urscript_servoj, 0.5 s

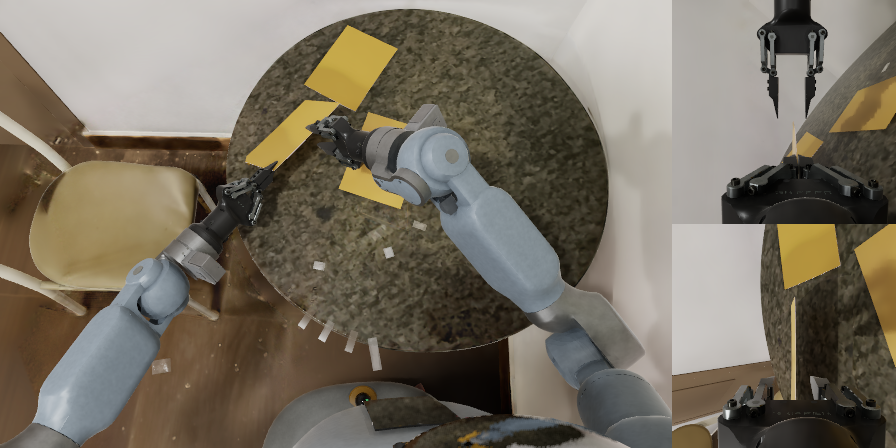R joints -29 74 -6 99 123 -4 63, 578 65 118, 55 54 -64, -45 -45 -77, 38. L joints 55 -39 4 -92 8 -24 -3, 539 143 89, 75 -66 -5, -45 -45 -77, 2. Camera 115 62 913, 34 -3 -94, -7 -100 0
servoj([-0.5048, 1.2876, -0.1060, 1.7305, 2.1476, -0.0691, 1.0951]) # right
rq_move(160) # right
servoj([0.9673, -0.6867, 0.0636, -1.6112, 0.1418, -0.4164, -0.0574]) # left
rq_move(249) # left

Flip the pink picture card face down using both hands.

servoj([-0.4578, 1.3077, -0.1802, 1.6206, 2.1500, -0.0518, 1.0184]) # right
rq_move(157) # right
servoj([0.9673, -0.6883, 0.0629, -1.6122, 0.1424, -0.4151, -0.0579]) # left
rq_move(255) # left
